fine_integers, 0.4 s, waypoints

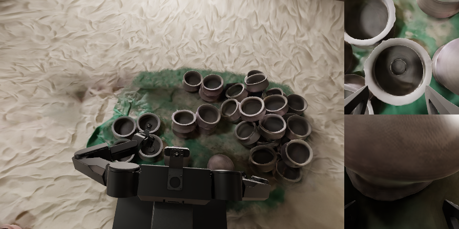R 207 -421 28, 52 66 -54, 79 -62 0, 100. L 370 178 253, 44 -17 -88, -38 -93 -1, 67. Camera -182 18 1498, 52 1 -86, 5 -100 2
20693,-42082,2791,-21935,-10607,-11996,10000,36986,17804,25258,29113,-5756,7294,6732

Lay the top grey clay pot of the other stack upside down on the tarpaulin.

20941,-41965,2816,-21910,-10605,-12036,9978,36975,17815,25245,29139,-5723,7284,6778
